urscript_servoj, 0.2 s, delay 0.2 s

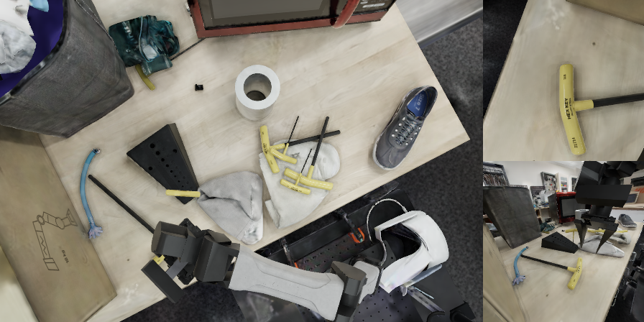R joints 45 121 120 -66 -24 -56, 308 363 76, -3 53 -84, 96 25 12, 52. Camera 388 178 896, 4 -2 -100, -46 -89 0
servoj([0.7940, 2.1097, 2.0938, -1.1530, -0.4123, -0.9757])
rq_move(77)

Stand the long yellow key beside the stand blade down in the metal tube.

servoj([0.7443, 2.2101, 2.2008, -1.2107, -0.6016, -1.1216])
rq_move(75)
